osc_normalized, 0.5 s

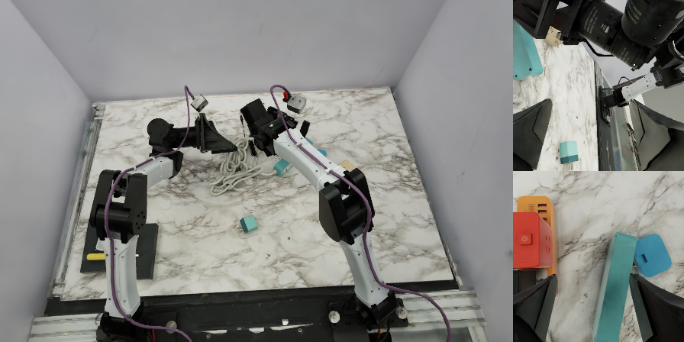R 513 -144 105, 62 -52 -59, -59 -80 9, 80. L 450 34 174, 1 -100 7, -43 5 90, 83. Camera -3 -21 889, 45 -1 -89, -6 -100 -1

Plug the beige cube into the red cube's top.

[-0.286, -0.308, -0.062, 0.175, 0.196, -0.156, -0.78, 0.022, -0.217, -0.115, -0.064, 0.057, -0.068, -0.87]
